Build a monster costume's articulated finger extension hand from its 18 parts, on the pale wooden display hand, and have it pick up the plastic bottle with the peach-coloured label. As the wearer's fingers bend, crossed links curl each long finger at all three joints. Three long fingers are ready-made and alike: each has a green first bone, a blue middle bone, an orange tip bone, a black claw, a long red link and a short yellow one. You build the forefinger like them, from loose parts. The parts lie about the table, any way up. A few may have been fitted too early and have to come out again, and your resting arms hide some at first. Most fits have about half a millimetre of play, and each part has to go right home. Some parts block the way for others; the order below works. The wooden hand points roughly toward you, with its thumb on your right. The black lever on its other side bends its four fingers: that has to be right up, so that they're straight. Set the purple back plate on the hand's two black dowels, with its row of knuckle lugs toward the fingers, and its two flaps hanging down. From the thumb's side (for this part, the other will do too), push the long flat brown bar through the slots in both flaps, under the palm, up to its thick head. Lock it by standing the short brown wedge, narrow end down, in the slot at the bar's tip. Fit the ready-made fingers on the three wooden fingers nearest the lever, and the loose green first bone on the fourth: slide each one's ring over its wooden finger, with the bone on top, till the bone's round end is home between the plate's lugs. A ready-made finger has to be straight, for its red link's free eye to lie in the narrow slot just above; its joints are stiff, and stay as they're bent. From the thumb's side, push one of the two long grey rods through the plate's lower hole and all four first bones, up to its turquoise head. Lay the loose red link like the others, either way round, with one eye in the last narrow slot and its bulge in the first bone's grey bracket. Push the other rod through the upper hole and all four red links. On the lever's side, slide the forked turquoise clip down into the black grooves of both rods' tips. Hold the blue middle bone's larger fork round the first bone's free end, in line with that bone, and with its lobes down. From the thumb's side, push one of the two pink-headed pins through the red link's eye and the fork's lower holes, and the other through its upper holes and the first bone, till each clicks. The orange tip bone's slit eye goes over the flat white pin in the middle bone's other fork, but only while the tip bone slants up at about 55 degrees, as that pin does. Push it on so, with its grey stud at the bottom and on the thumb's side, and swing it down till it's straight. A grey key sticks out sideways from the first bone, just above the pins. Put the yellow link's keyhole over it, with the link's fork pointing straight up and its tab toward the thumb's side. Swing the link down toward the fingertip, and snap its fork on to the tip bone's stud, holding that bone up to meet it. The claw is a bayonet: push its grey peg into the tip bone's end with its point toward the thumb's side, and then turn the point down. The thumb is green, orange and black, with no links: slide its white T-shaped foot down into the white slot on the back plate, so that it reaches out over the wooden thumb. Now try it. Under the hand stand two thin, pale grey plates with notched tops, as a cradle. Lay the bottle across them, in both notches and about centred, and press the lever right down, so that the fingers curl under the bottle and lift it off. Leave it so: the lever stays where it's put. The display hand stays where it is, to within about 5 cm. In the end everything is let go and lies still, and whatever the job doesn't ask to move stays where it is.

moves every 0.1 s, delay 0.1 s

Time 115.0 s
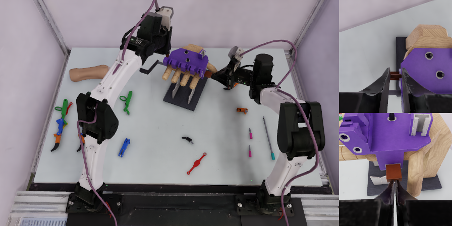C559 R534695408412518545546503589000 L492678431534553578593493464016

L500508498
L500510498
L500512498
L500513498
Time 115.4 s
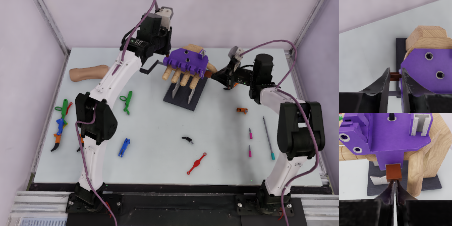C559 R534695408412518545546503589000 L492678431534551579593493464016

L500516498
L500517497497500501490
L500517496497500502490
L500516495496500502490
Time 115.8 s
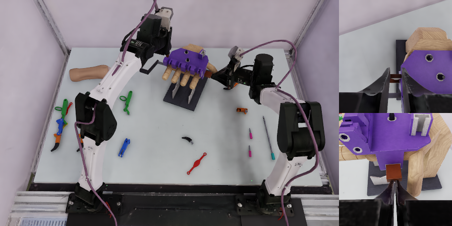C559 R534695408412518545546503589000 L493678432534549580593493464016

L499516495496500502490
L499516495496500502490
L499516495496500502490
L499516495496500502490
L499515495496500502490
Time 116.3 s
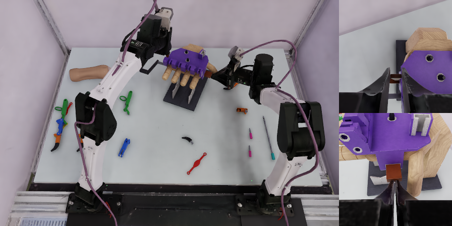C559 R534695408412518545546503589000 L493679432534549580593493464016

L499512495496500502490
L498508495497500502490
L498506495497500502490
L498506495497500501490
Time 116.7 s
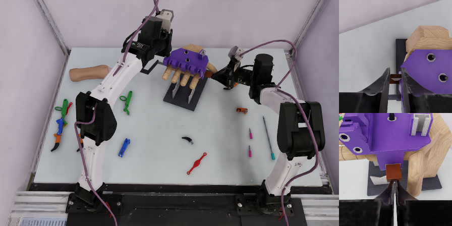C559 R534695408412518545546503589000 L493681432534550580593493464016

L498504496
L498503496
L498502496
L498502496
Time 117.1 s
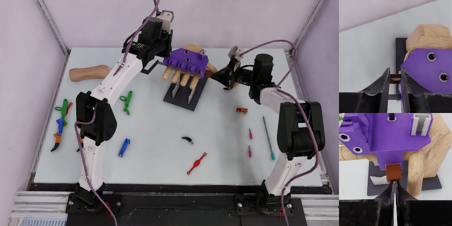C559 R534695408412518544546503589000 L493682432534551579593493465016

L498502496
L499502496
L498501497
L498501497
L499501497
L499502497
L500500500500500500490
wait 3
L500502499500500500508
L500503498
L499505498
L500504499
L501503502
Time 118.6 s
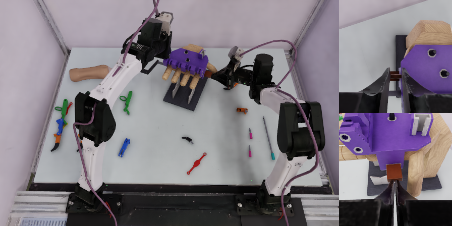C559 R534695408412518544546503589000 L492682430534552578593493465016

L502502504
L503502505
L503501506
L503501506
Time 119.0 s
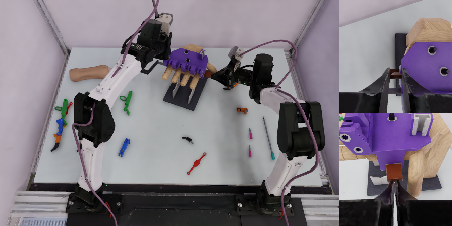C559 R534695408412518544546503589000 L492683429534553578593493465016

L503501506
L503501505
L503501505
L502501505
L502501504
L502500504
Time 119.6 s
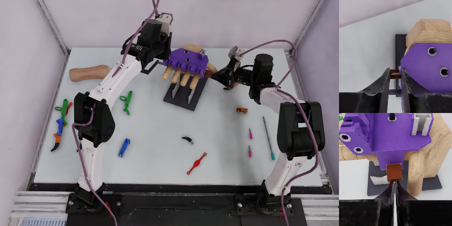C559 R534695408412518544546503589000 L492683430534552579593493465016

L502501504
L502500503
L502500503
L502500503
L502500503
L502500503
L502500503
L501500502
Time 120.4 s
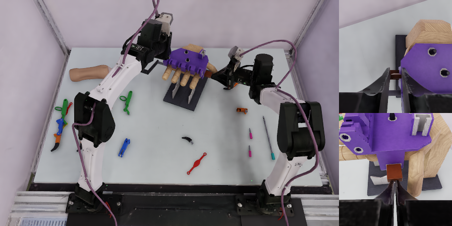C559 R534695408412518544546503589000 L492683430534551579593492465016

hold
hold
hold
hold
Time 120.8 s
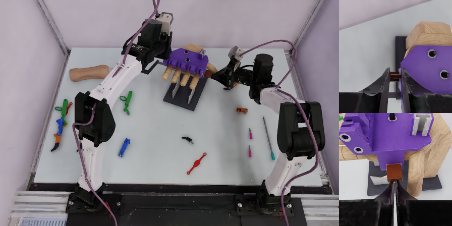C559 R534695408412518544546503589000 L493683431534550579593493465016

hold
L500501499499500500514
L500501499499500500505
hold
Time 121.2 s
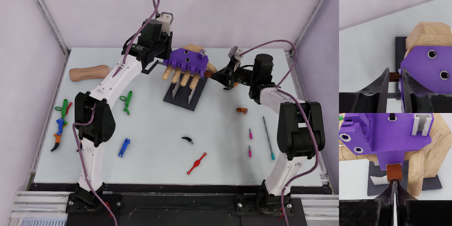C559 R534695408412518544546503589000 L493683431534550579593493465023

L499501498499500501495
hold
hold
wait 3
L499501498
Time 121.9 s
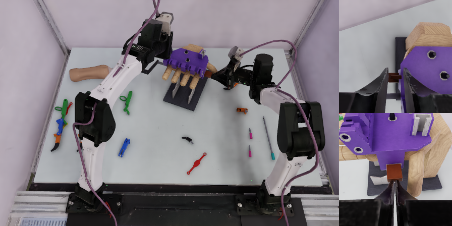C559 R534695408412518544546503589000 L493683431534550580593493465022

L499501499
hold
hold
hold
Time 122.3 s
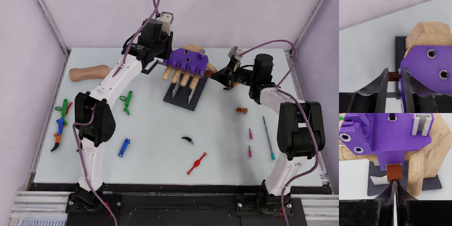C559 R534695408412518544546503589000 L493682431534551579593493464022

L500502500
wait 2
R511499495 L495495490
R521497490 L490488480
R529491485498503499500 L486479474
R534485480497506498500 L483467469
